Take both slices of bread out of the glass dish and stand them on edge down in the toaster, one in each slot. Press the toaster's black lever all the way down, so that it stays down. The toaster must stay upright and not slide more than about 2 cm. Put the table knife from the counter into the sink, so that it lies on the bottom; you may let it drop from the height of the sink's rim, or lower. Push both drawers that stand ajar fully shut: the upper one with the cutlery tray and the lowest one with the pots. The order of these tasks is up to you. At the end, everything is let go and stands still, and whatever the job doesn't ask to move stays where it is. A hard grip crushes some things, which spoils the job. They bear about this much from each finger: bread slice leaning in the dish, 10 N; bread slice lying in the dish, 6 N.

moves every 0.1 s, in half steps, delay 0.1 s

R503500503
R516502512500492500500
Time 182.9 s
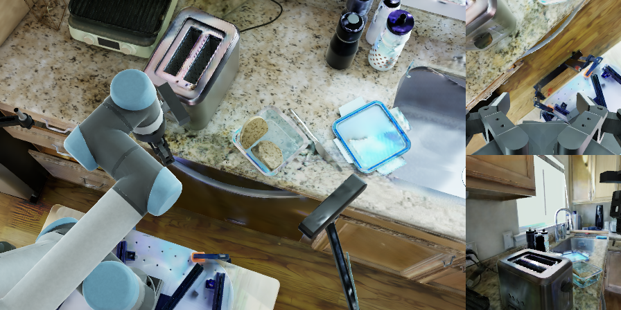C571 R456801359503600500553499415085

R534504522500484500500
R553506535498476501500
R571510546498472501500
R586516553498464501500
R600524557500460502500
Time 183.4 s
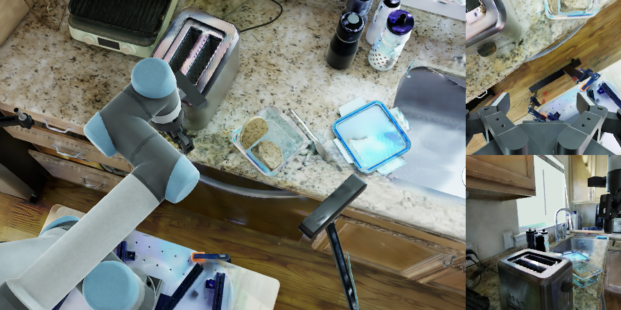C571 R467802366502600500566499425085

R611532559500456502500
R621540560500454502500
R626548557498452501500
R630554551498452501500
R627562545498452501500
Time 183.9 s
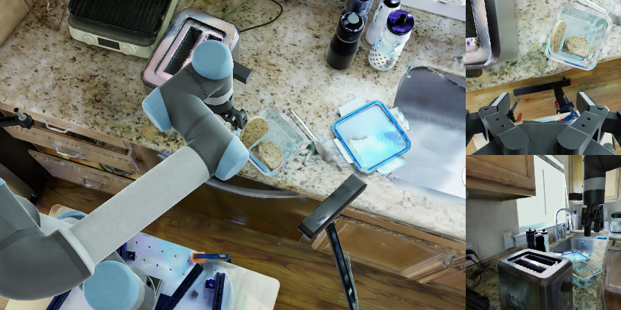C571 R493810380501600500588499453085

R625566538500454502500
R618568532500456502500
R607568524500462502500
R592564518500466502500
R575556512500472502500
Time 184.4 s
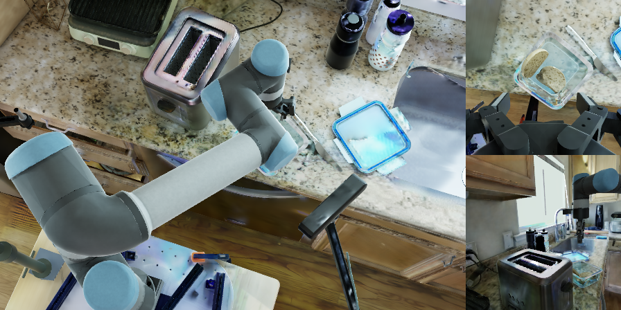C571 R521824388501600500599499486085

R556542507500478502500
R534528504500488500500
R516514502
R504506499
R500504498
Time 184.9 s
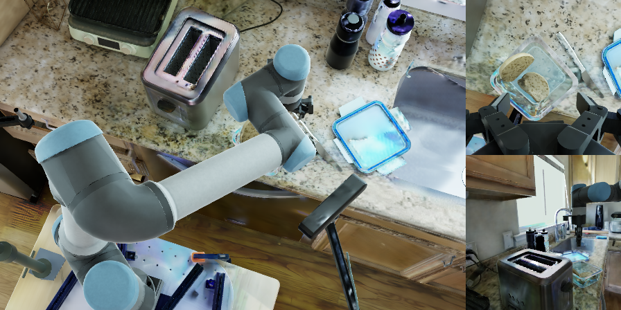C571 R530831389501600500600499499085

R499504498
R499504498
R499506498
R499504498
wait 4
R504508507496492501489
R510514517493486503489
R513520522491482502489
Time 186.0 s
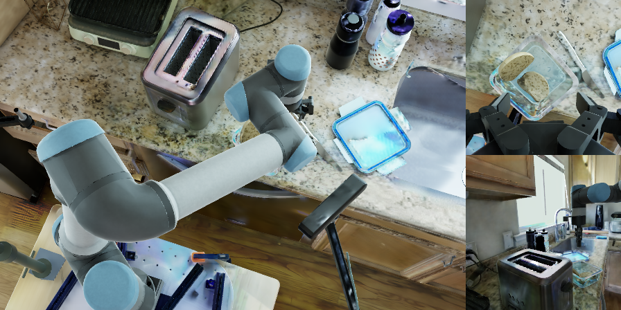C571 R531832390500600499600500501079

R513518524493484503500
R512514519494486501500
R511514521494486501488
R513516522494484501488
R514518526492482500489
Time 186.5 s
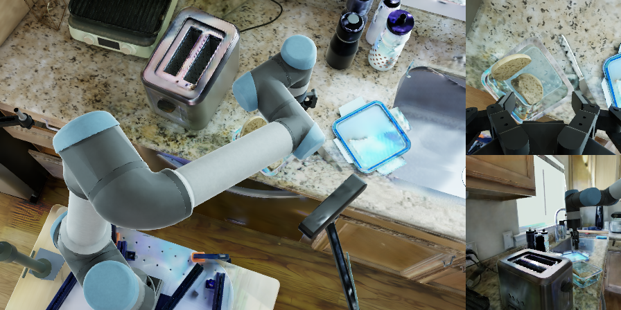C571 R534837394499600493599502513068

R514516526492482500500
R511512521494486501500
R511514521494486501489
R513516522494484501489
R514518526492480500489
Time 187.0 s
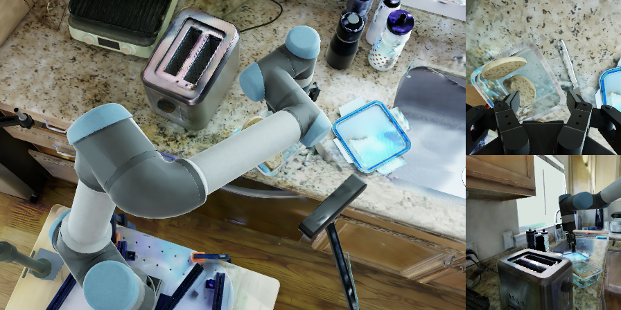C571 R537841398499599487597504525056

R514516526493482503500
R511514521494486501500
R511514521494486501489
R511514521494484501489
R514516526492482500489
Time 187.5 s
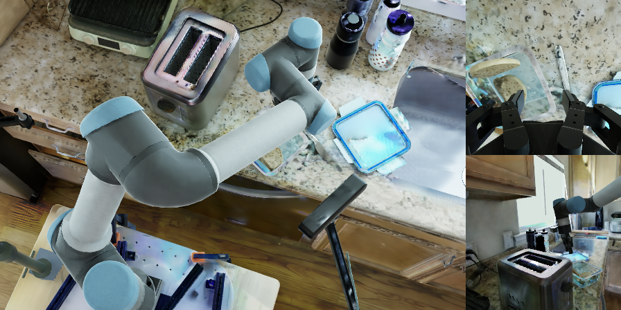C571 R540845403500598482593507537045

R514518526492482500500
R511516523494484501500
R509516521496486501489
R510518519494486501489
R511522521494486501490
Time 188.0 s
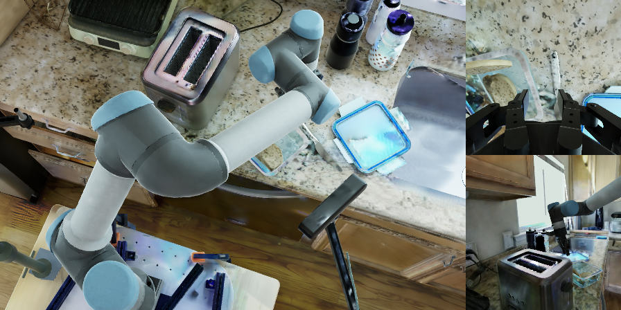C571 R543849407501597477588510547033

R511524521494486501500
R509524521494486501500
R508518518494488501500
R503518513496492501500
R502518509
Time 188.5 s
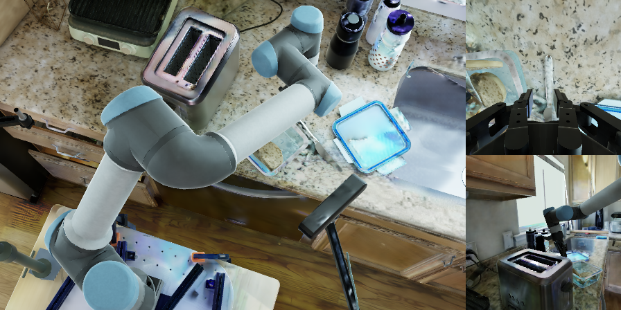C571 R545854411503596472582513555028

R499520506
R499520504
R499520504500496500500
R499518504
R499516504
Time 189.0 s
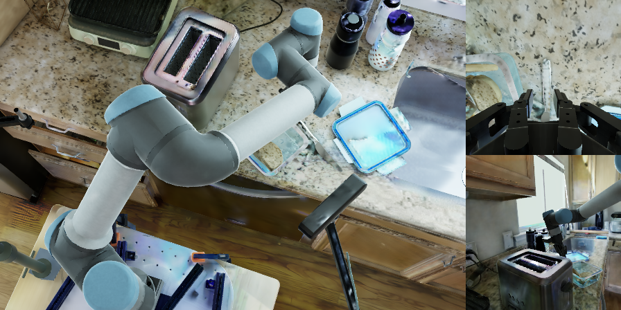C571 R545858411503596472581514557028

R497514503
R497514503
R497514503
R498512501
R498512501
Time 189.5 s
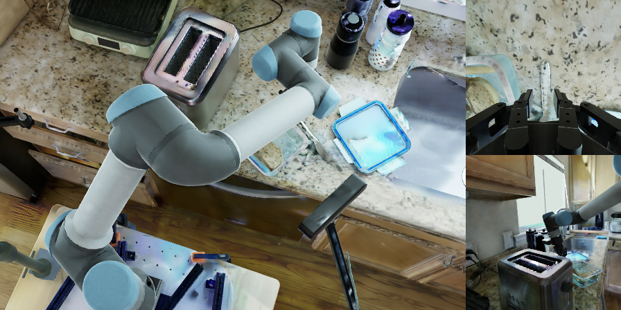C571 R545861411503596472581514557028

R498510501
R499510504498498500500
R497508503
R497508503
R497506503
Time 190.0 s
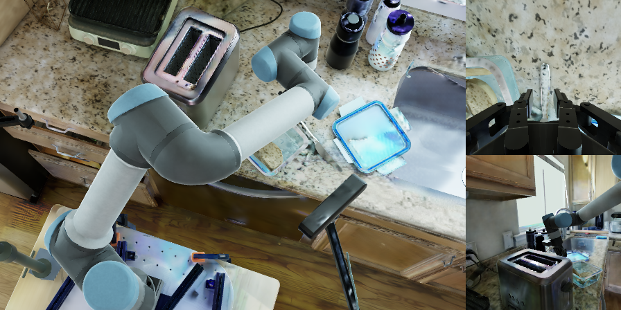C571 R545863411504596471581514557028

R499506504
R500508502
R498508501
R497508503
R499508504
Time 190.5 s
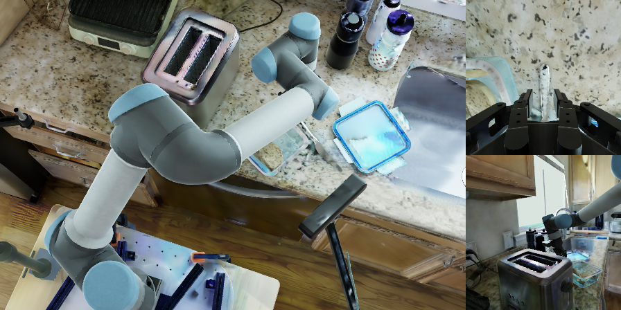C571 R545864411504596471581514557028

R499508504
R500506502
R500504502
hold
hold
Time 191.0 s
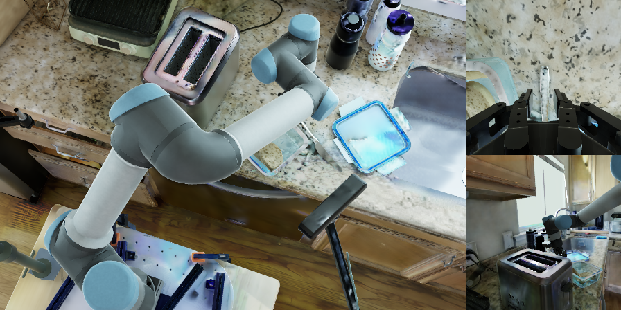C571 R545865412504596471581514558028

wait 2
R500512502
R500524502
R500532502
R498534501
R498534501
R498532500
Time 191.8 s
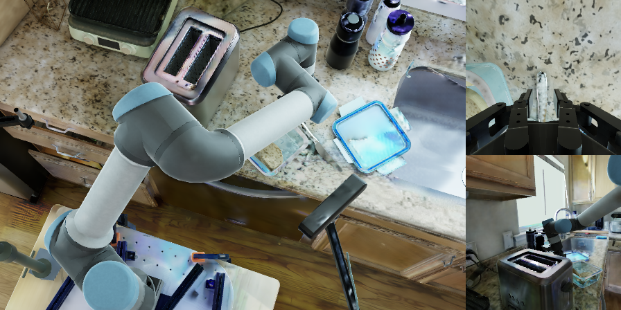C571 R545871412504596471581514558028

R498522500
R498514500
R498506500
R498504500
R498502500503500495500
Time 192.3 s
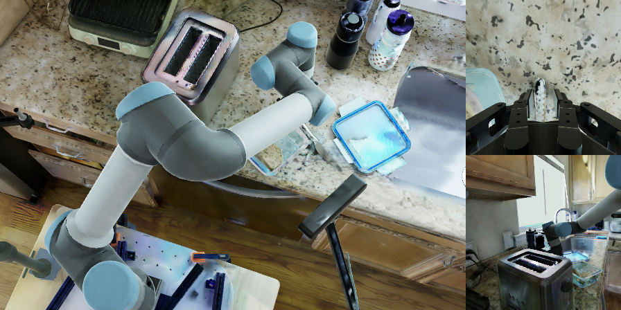C571 R545874412504596471581514558028

R500504500507500489500
R503502503510504486500
R507502506510506486500
R513498507509512490500
R518496510510516492500
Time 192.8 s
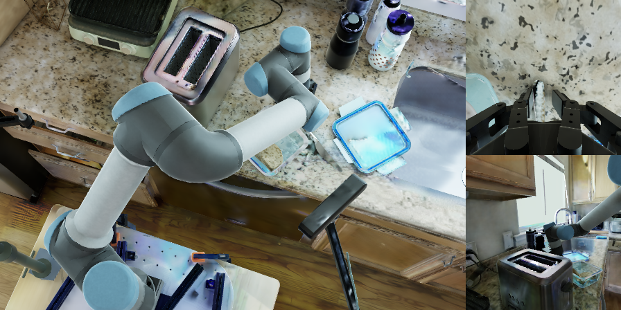C571 R546875412511596476583505556028

R500500500500500500500
R500500500500500500500
R491500494495492505500
hold
hold
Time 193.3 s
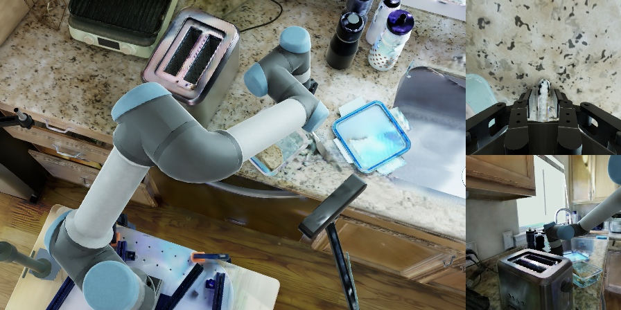C571 R546875413512597477583503555028

hold
hold
R509492490505502505500
R525472471516506512500
R532462462521508515500
R523470475514506510500
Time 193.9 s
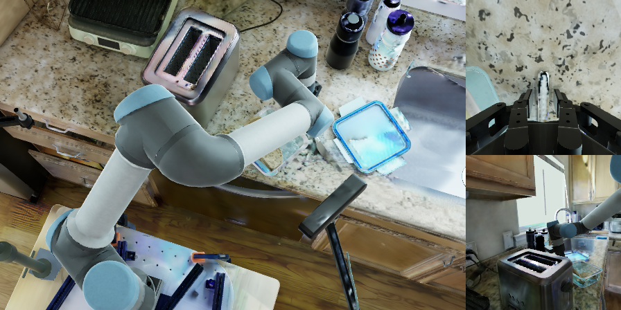C571 R549873410507598482584504554028

R508486492505502503500
R502494499
R502494500
R502494500
R502494500
R502494500
R502496500
R502496500
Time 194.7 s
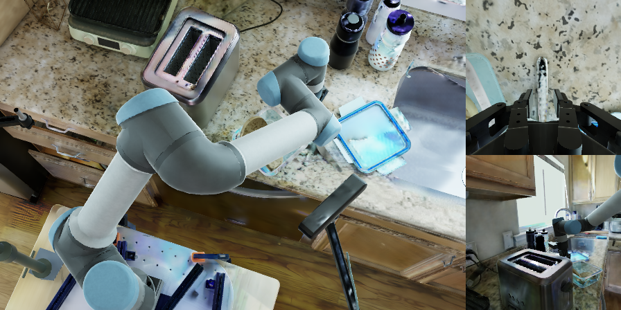C571 R550871408503599486585505553028

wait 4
R502508500
R502518500
R500526500
R499524498
R497520497
R497520497
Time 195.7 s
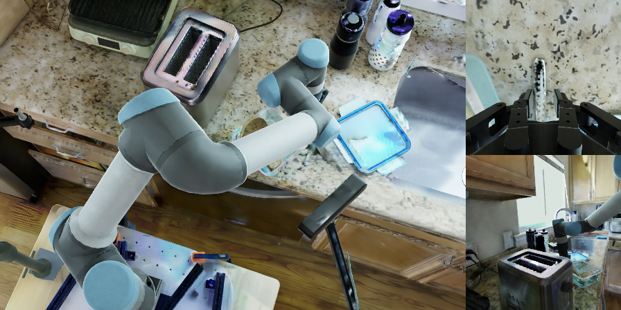C571 R551873408504599486585504552028

R497518497
R497518497
R497514497
R497514497
R497512497
